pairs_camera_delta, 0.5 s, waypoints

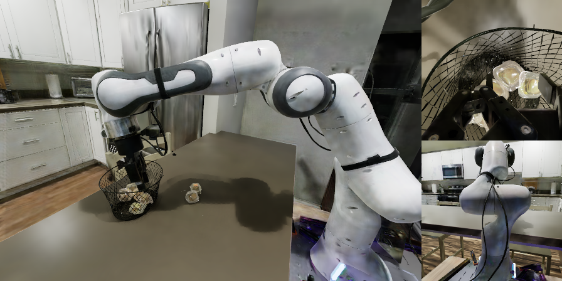R -217 143 558, 23 95 23, 22 18 -96, 62. Camera 408, 7 -94 -34

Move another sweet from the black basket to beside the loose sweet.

position x=+9 y=+38 z=+10 rotation rx=+0.0 ry=-0.4 rz=-0.2 grip=-1
